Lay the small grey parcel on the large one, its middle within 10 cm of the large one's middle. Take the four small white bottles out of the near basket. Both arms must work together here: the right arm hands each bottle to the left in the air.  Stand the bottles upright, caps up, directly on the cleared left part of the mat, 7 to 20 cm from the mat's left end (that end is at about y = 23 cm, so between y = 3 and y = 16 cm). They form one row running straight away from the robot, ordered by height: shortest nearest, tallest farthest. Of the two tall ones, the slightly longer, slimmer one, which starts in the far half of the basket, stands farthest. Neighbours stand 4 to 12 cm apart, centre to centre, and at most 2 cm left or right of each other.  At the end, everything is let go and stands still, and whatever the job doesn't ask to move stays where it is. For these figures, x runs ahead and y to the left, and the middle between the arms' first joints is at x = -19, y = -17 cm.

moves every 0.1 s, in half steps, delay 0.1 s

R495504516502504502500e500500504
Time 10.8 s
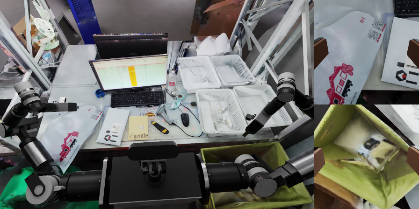C556 R617709342497600498573503568074e692664316 L375711383497584554600502504074e312699344

R483514561508516508500e497504514
R475526615513530513500e493506528
R479540657517538513500e490510540
R492554684519542513500e488514545
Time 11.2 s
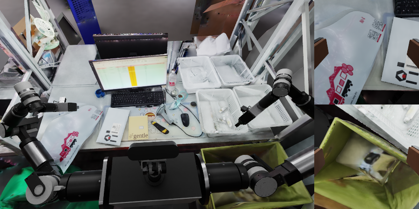C556 R612715367489599511585504552074e691666320 L375711383497584554600502504074e312699344

R509566693522544511500e490518546
R529572686524540505500e490522544
R541568658522534501500e490522540
R539556618516524499500e493518530
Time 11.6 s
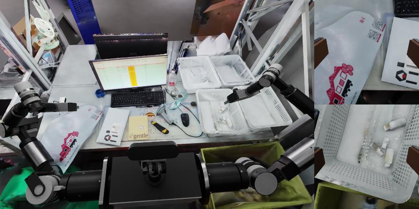C556 R617729408490594533597502524074e689669329 L375711383497584554600502504074e312699344

R527536567508512498500e495510518
R511514521e498504506
R502502502
hold
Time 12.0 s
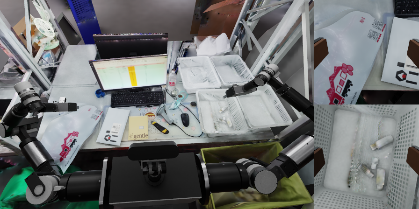C556 R621733416492593536598501519074e688671332 L375711383497584554600502504074e312699344

hold
hold
R500500500500500500471 L500500500500500500466
R500500500500500500471 L500500500500500500466
R500500500500500500490 L500500500500500500487
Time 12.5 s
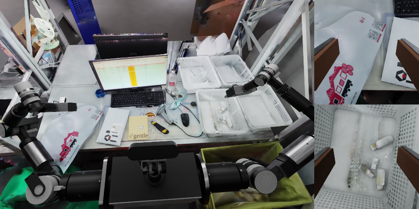C556 R621733416492593536598501519049e688671332 L375711383497584554600502504044e312699344

hold
hold
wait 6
L504508502498500502500e506500506
L518530507490500506500e521502521
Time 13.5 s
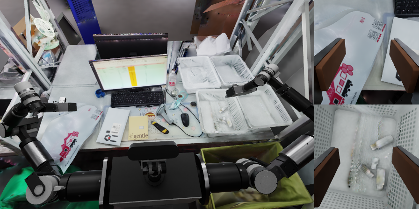C556 R621733416492593536598501519047e688671332 L375712383496584554600502503041e314699346

L537558512481502513500e542506542
L553584512475502521500e565510561
L566604509469502527500e589518572
L574622501466504534500e609526577
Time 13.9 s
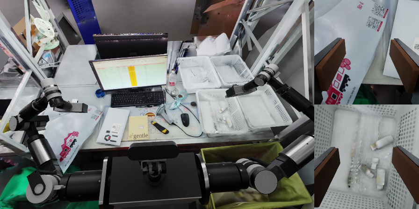C556 R621733416492593536598501519047e688671332 L386729386483591537598518501041e328702357

L581634488468508541500e629536576
L581636474472510547500e645546569
L580634462478512551500e662554558
L578626452486516553500e670560542
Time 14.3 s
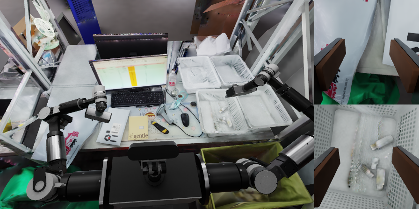C556 R621733416492593536598501519047e688671332 L403759381452586520585550488041e358711371

L575612445492520552500e675564522
L571596441498522550500e672564504
L569580441506524546500e669560486
L567564443512526539500e655556471
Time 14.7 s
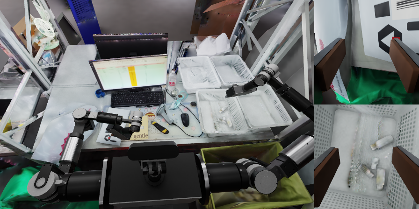C556 R621733416492593536598501519047e688671332 L419781369427562529557579476041e395724373

L561550447515526533500e638548460
L554536454515526527500e618538457
L548522462513522519500e594528460
L535514472511516513500e566518467
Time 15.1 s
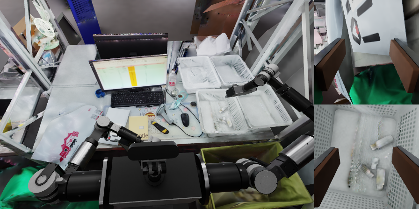C556 R621733416492593536598501519047e688671332 L431789359423541549534591477041e420733366

L521508485508508506500e537510480
L508502494e512504493
hold
hold
